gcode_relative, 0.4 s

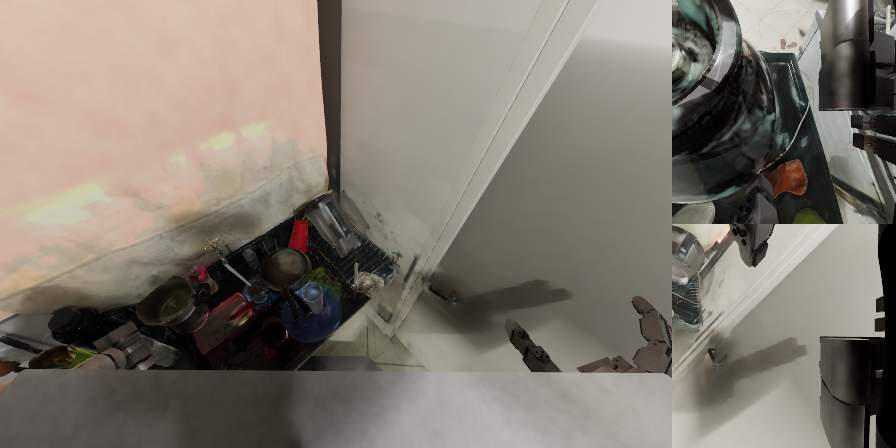R 184 -448 448, 93 1 -37, 0 100 2, 162, tips -100 4 163, -213 -171 119, -193 -198 119, -52 -80 42, -35 -101 42. L 29 693 124, 0 -16 -99, -95 30 -5, 140, tips -106 17 159, -183 167 132, -160 190 134, -47 83 41, -29 103 40. Base. Camera 36 1 960, 66 1 -75, 1 -100 -1

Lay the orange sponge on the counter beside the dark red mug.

T2 G91 G1 X8.1 Y4.5 Z-16.4 A-0.7 B0.5 C-1.5 S137.4
T2 M100 (thumb) -1.0 0.9 -0.2
